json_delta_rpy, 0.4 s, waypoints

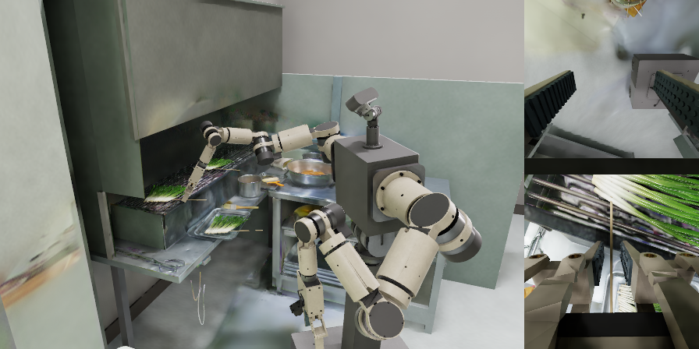R 700 -440 206, 44 -18 -88, -28 -96 5, 18. L 396 449 167, -11 0 -99, 0 -100 0, 76. Base. Head -50 45. Camera 687 1216 906, -19 -92 -34, -98 20 0

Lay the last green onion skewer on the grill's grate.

{"right": {"position": {"x": -9.9, "y": 0.1, "z": 22.1}, "rotation": {"roll": 0.1, "pitch": 0.1, "yaw": 0.1}, "grip": 0.25}, "left": {"position": {"x": -0.2, "y": 0.2, "z": 0.0}}, "base": {"forward": -0.1, "left": 0.1, "turn_left": 0.0}, "head": {"pan": 0.1, "tilt": 0.1}}
